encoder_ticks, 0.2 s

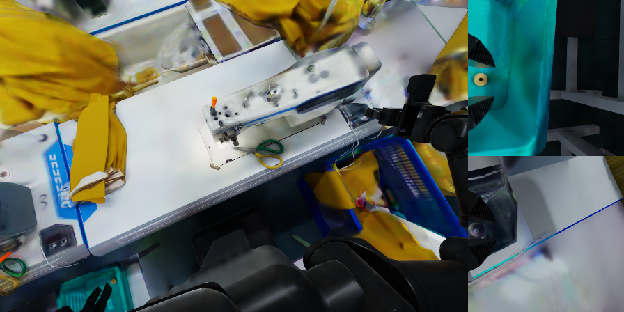R joints 57 -60 -63 -93 -76 57 1, 285 -722 40, 51 -23 -83, -41 -91 0, 19. L joints 64 37 25 -89 37 6 -20, 67 564 -214, 50 1 -87, 2 -100 0, 35. Camera 204 -117 699, 19 -8 -98, -40 -92 0
2693,1370,1327,986,1178,2693,2058,19,2779,2464,2336,1034,2469,2115,1823,35

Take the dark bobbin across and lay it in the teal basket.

2717,1508,1252,797,1178,2691,2027,0,2904,2448,2424,932,2492,2099,1795,36
